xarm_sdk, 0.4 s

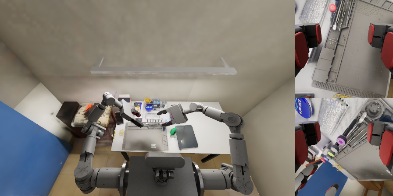R 559 -78 95, 18 60 -78, -76 -42 -49, 106. L 506 146 160, 0 -53 -85, -97 -21 13, 106. Camera -59 67 1219, 63 1 -78, 1 -100 0
right.set_servo_cartesian([559.3, -78.2, 95.1, -147.8, 22.5, -47.6])
right.set_gripper_position(850)
left.set_servo_cartesian([506.1, 146.3, 160.2, 171.5, -30.7, -73.3])
left.set_gripper_position(850)

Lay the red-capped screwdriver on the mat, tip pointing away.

right.set_servo_cartesian([557.5, -78.8, 93.9, -148.1, 22.5, -47.6])
right.set_gripper_position(849)
left.set_servo_cartesian([536.8, 110.4, 170.4, 180.2, -36.1, -86.6])
